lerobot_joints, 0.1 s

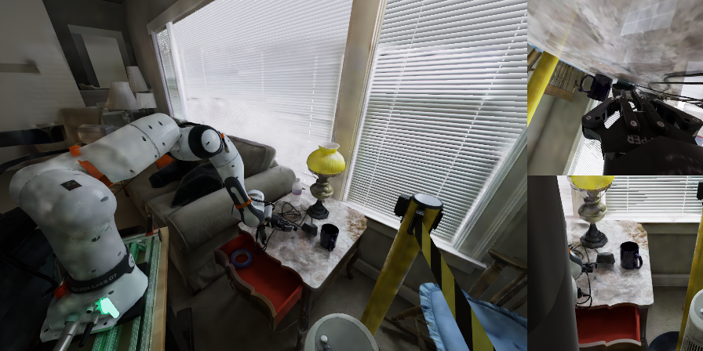R joints 38 72 -16 -88 -117 139 150, 699 173 50, 85 -30 -42, 19 94 -29, 20. Camera 254 -460 744, 35 82 -45, 92 -39 0
{"j1.pos": 38.2, "j2.pos": 71.9, "j3.pos": -16.1, "j4.pos": -88.0, "j5.pos": -117.5, "j6.pos": 139.0, "j7.pos": 149.7, "grip.pos": 23}

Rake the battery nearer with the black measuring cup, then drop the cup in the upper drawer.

{"j1.pos": 39.6, "j2.pos": 66.2, "j3.pos": -15.7, "j4.pos": -97.7, "j5.pos": -121.2, "j6.pos": 136.2, "j7.pos": 154.9, "grip.pos": 0}
